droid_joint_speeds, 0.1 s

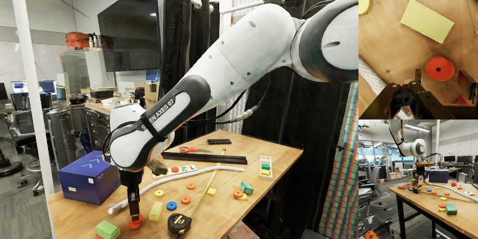R joints 26 23 -3 -108 2 131 -40, 578 255 46, 0 0 -100, -89 46 0, 51. Camera 125 469 470, 71 -66 -25, -68 -73 -3

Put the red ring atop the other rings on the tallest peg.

[0.00, 0.02, 0.00, 0.00, 0.00, 0.03, 0.00, 0.39]
